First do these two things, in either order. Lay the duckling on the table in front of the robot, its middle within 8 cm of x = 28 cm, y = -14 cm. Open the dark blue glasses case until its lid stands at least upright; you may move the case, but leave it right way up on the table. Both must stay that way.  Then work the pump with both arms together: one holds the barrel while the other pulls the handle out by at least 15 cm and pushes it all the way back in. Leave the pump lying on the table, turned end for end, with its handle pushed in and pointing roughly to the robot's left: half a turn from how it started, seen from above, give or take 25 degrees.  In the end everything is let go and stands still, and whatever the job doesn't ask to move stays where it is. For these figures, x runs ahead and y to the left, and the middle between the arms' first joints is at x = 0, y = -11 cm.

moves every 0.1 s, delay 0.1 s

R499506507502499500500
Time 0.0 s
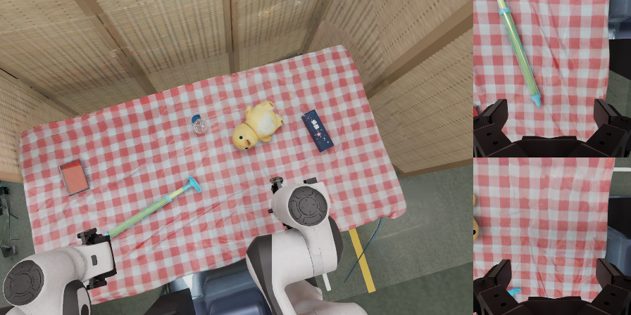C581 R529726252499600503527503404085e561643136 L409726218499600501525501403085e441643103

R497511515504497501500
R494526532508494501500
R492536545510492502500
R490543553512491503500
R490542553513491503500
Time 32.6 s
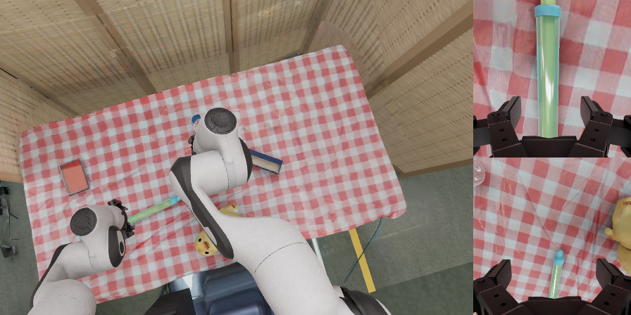C581 R473745283479597486553500415085e537640192 L402786240500600500458500591061e424640164

L478457488500500500522
L480462489500500500514
L488477493499500500506
L494489496
hold
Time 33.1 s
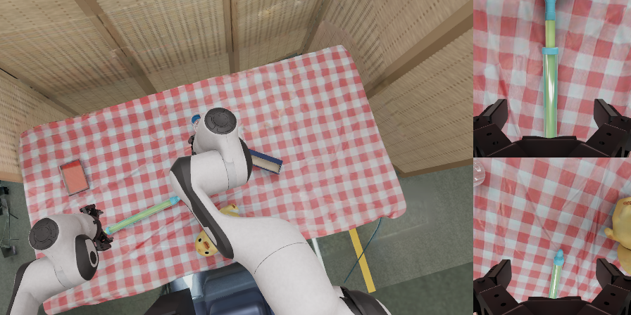C581 R473745283479597486553500415085e537640192 L392767235501600500458500591085e428636146

hold
hold
hold
hold
hold
hold
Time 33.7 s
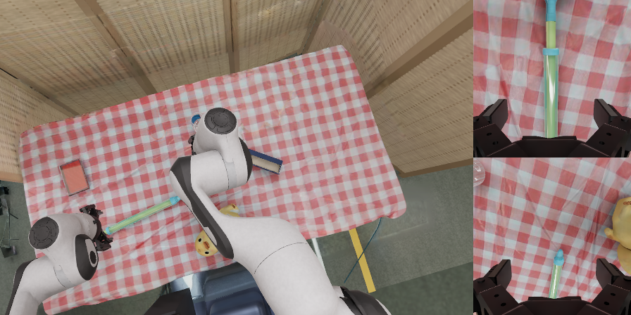C581 R473745283479597486553500415085e537640192 L392767235500600499458501591085e428636146

hold
hold
hold
hold
hold
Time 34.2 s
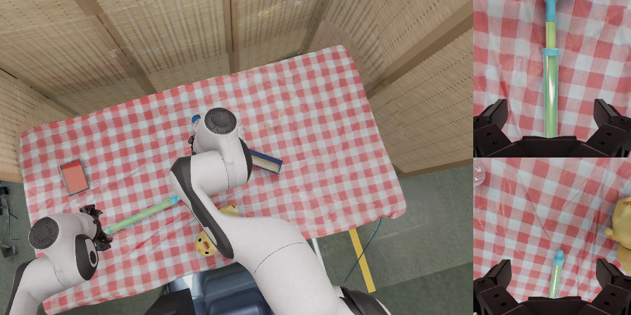C581 R473745283479597486553500415085e537640192 L392767235500600499458501591085e428636146

hold
hold
hold
hold
hold
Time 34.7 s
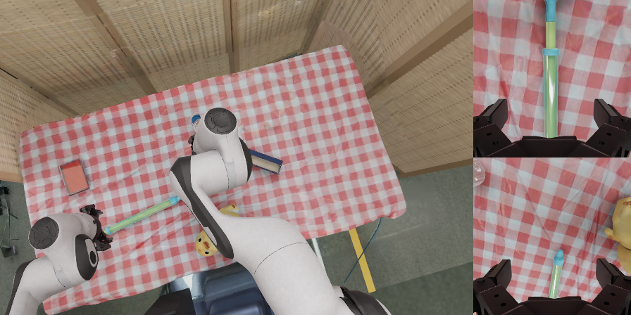C581 R473745283479597486553500415085e537640192 L392767235500600499458501591085e428636146

done
